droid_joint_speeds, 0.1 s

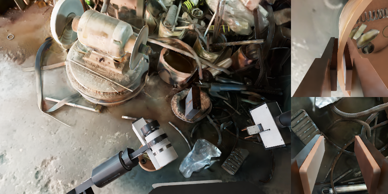R joints -70 88 71 -120 22 135 -67, 354 -233 222, -1 12 -99, 99 17 1, 27. L joints -100 -100 151 -105 -5 118 -4, 347 154 115, 0 0 -100, -86 -51 0, 4. Camera 222 201 950, 37 -6 -93, -5 -100 5

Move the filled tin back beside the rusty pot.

[0.00, 0.00, 0.00, 0.00, 0.00, 0.00, 0.00, 0.65, -0.02, -0.04, -0.03, -0.07, -0.02, 0.11, -0.01, 1.00]
